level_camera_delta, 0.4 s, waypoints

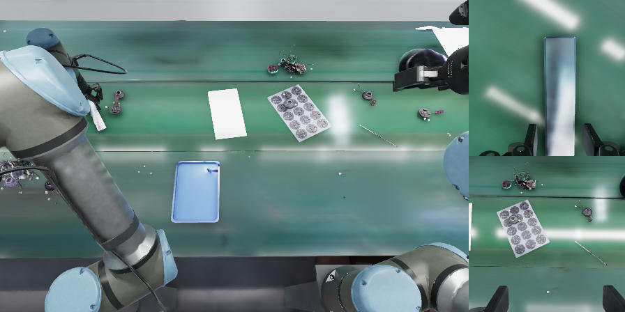R 371 439 380, -2 87 49, 100 0 3, 88. L -509 849 613, 0 100 0, 84 0 54, 46. Camera 872, 1 89 45, 100 -1 0

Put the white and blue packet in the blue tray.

L500508500500500500501
